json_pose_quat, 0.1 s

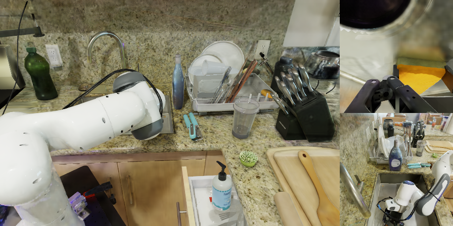R 382 571 -144, -24 58 -78, -92 -38 0, 64. Camera 36 -480 612, 52 66 -54, 78 -62 0
{"arm": {"position": [0.382, 0.571, -0.144], "rotation": [0.185, -0.783, 0.525, 0.277], "gripper": 0.064}}

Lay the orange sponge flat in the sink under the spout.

{"arm": {"position": [0.382, 0.571, -0.145], "gripper": 0.082}}
